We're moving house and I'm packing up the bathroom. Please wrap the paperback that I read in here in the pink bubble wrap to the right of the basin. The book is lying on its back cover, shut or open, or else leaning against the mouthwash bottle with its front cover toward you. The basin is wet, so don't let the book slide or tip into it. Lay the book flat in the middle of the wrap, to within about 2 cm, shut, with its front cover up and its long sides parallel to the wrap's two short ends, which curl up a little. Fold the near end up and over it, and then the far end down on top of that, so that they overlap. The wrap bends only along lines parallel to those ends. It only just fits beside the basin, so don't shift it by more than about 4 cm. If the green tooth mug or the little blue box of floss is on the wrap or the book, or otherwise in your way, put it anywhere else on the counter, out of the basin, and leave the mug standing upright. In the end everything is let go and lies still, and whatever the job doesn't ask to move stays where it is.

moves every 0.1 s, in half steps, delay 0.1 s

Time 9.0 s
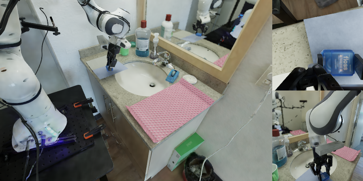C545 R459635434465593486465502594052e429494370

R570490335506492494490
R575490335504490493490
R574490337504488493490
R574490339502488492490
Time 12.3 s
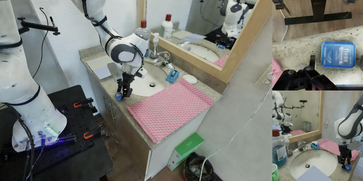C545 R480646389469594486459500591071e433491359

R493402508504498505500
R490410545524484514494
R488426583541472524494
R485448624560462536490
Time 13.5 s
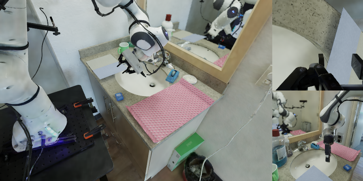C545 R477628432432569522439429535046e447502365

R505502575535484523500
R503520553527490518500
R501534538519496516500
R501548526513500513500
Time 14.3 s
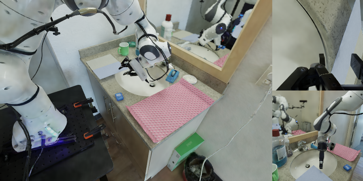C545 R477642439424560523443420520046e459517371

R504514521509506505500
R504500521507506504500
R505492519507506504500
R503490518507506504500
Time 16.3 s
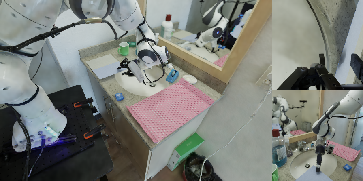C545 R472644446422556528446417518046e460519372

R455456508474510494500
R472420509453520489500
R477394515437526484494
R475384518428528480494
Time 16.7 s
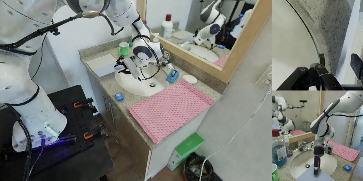C545 R468638451424560525448421533044e455514374

R465396519429526479488
R457412521431526480492
R460434513440524483489
R466452506447520487495
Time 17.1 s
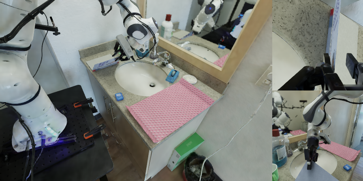C545 R463623459432572513448440561030e444505376

R482472492462514489470
R494486483475508495474
R503494476484504495477
R505496475488502497487
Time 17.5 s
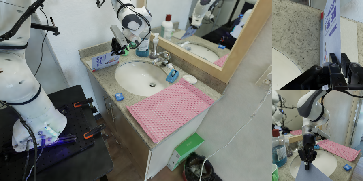C545 R461620461435575509451449571004e440503377

R502494478489500498500
R499494478489500498500
R497492482491498499500
R495490488494498499498
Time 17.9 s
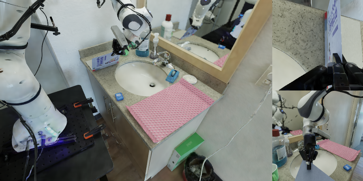C545 R461621459435576507451452573003e440503377

R495490492
R498492496
R498496499
hold
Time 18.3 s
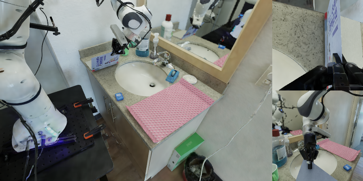C545 R461619458436577505450454573003e439502377

hold
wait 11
R521496489491492492498
R541490478483482485498
R553482473474476478498
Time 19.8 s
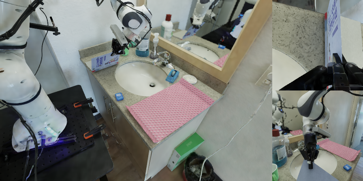C545 R462620456438578500446457572003e438502378

R556476480470476475498
R548480489468478472498
R541488497468480472498
R531496502467482469498
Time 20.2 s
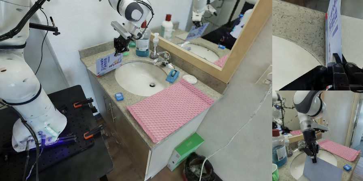C545 R469616451450585481432476570003e437502380

R525500505467482469498
R522502506468484467498
R519502507468486467498
R519500507472488469498
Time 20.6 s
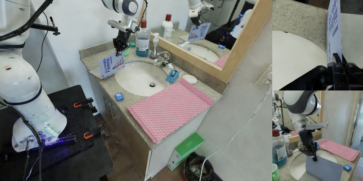C545 R471616449467587463424498565003e434504384

R518500506474488473498
R517498507483494481498
R514500508488498488498
R514498508494500494498
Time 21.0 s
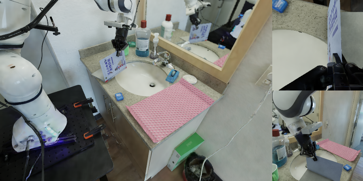C545 R472616449478586454421512560003e431505387

R512498507
R511498509
R508498510
R507500509
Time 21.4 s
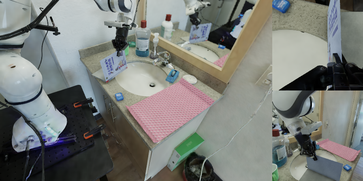C545 R473616449479586453421513560003e431505388

R504502509
R501502505
hold
hold
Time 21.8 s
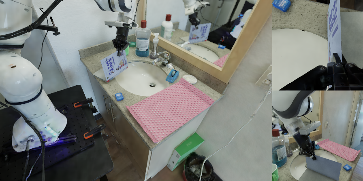C545 R473616450479585452421514560003e432506389

hold
hold
R494502499500500500518
R488506500498500499518
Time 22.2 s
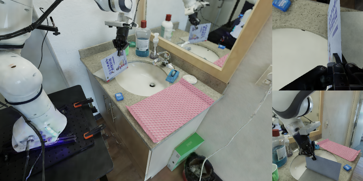C545 R474616450479585452421514560005e431507389

R467518516495500492532
R448528532489500487522
R435548543489500484521
R430564551487498483511
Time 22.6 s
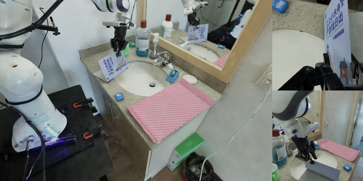C545 R468618453483585449423520560038e429508392

R437580551489498487512
R448590548491500488505
R458598543495500492500
R467602541497502493500
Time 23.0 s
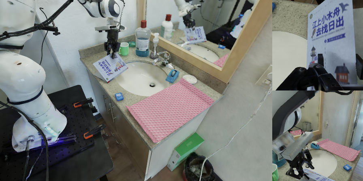C545 R457629459489582443424530557049e426515400

R467582543
R466560545
R464534549
R461518547507500500500
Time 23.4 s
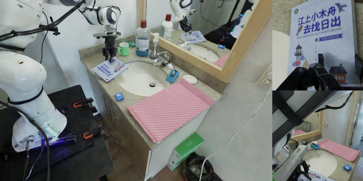C545 R452639464491581441425533557049e425521405

R470508535
R480506523
R488508512
R494510506
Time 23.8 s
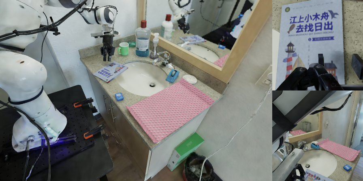C545 R449638468493582443425533557049e423523407

R493510503
R493510503
R492510505
R494508506
R497506505
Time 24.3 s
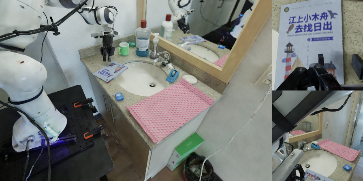C545 R449639468492582443424533557049e424523407

R498504503
R498502503
R496500502
R496500500
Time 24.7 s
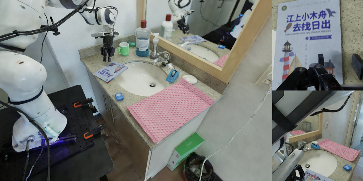C545 R449640468491582444425531558049e425523407

hold
hold
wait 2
R497460501511500516500
R495422501523500532500
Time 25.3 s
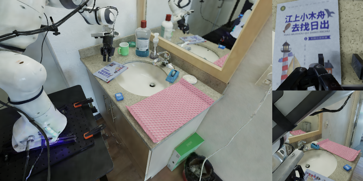C545 R448640469489583445425530559049e426522405

R505404491535498544500
R520400475542496546500
R535432449547496546500
R541466431550496546500
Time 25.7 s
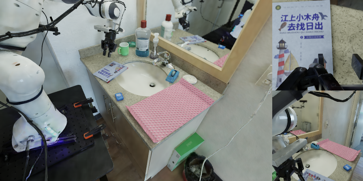C545 R451628471470587461422501563049e431515397

R543494419551496544500
R543508416552496542500
R546510415555496544500
R548508415560494545500
